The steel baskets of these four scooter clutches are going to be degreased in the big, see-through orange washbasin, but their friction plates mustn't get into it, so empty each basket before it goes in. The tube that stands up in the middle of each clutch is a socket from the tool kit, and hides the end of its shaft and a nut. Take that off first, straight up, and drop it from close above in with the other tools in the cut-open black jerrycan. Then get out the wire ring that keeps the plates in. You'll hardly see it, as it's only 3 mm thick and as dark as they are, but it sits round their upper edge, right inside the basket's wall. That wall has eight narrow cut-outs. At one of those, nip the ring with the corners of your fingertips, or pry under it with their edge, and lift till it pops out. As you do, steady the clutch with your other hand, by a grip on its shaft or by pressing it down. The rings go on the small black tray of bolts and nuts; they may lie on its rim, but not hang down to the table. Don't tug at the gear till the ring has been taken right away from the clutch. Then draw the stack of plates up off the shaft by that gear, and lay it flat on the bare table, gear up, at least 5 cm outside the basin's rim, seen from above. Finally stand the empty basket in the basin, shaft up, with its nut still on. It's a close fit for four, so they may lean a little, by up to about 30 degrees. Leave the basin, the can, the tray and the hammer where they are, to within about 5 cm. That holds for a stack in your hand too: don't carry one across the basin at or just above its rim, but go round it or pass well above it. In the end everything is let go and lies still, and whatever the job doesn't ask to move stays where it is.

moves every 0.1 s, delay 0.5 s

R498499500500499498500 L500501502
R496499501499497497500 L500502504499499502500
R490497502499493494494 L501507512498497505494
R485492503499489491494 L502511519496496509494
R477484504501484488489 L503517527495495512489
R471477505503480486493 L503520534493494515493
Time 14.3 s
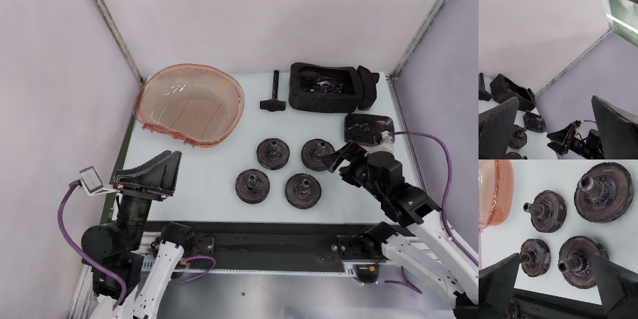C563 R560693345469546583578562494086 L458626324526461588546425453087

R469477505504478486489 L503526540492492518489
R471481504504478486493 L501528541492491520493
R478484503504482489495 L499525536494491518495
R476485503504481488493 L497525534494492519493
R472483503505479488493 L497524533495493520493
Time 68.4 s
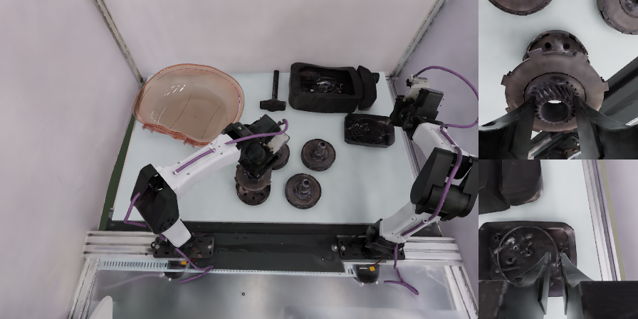C563 R627713400511559580599498488012 L504710349526594520569497428044

hold
hold
hold
hold
R497499499 L496499499
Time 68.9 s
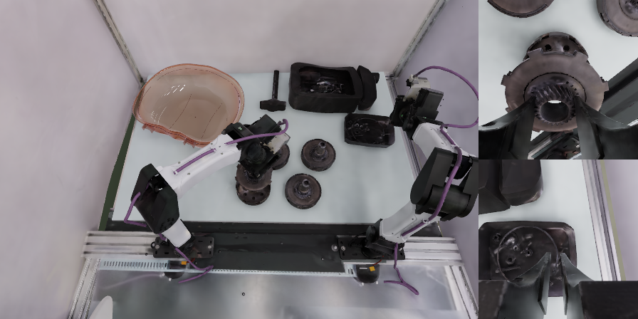C563 R627713400511559580599498488012 L504710349526594521569497428044

R493499499500498500500 L493499499
R483498497499496500505 L483499498
R473496496498493499505 L474497496
R461492494497489499510 L462494496
R455489491497487498507 L455488495502501497490
R453486489497486498511 L453487494502501496490
R452487487497486497507 L454489492501502497490
R452489487496486497511 L455493490499503498490
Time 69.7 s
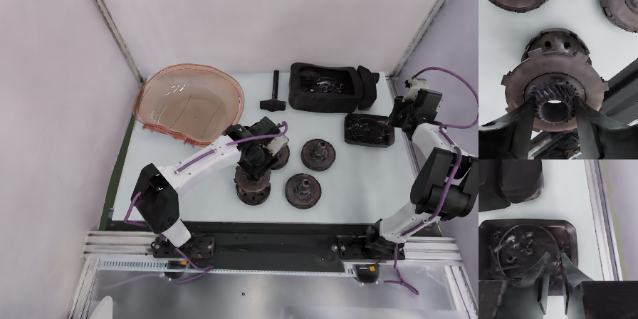C563 R626714400509560580599498490015 L502713348524595519569497427044

R452492485495486497507 L454496488498504499490
R453492485494486498511 L456498487498505499490
R454491485495486498507 L458500486498505499490
R455489486495487497511 L467508486498506498490
R455485488497487497507 L476516487497506498490
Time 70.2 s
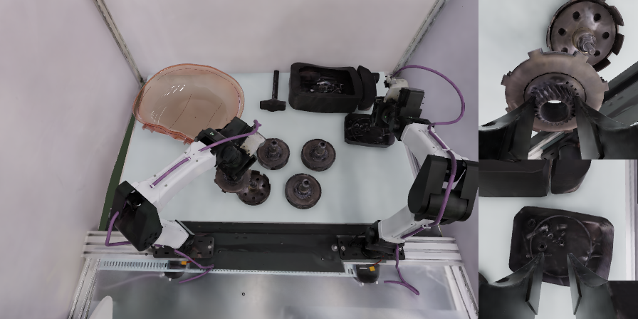C563 R609712398498562578600497505030 L485711348524594523572499430044

R455481490498487497509 L488529489497506498490
R455477492499487497505 L497536494498505497490
R456474494500487497506 L504539500501504496490
R456475494499487498500 L506539504502503495490
R456479493498487498500 L507537507503502495490
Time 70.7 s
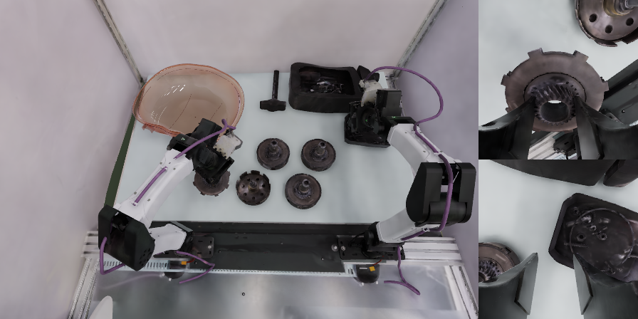C563 R590714393485569571597497524045 L467712346523594523572499431044

R456482492497487498500 L507536508503502495490
R456487492496486497500 L507530507502501495490
R456491491495486497500 L507525506502501495490
R456492491495486497500 L506516506502501495490
R456490491496487497500 L506510506502501496490
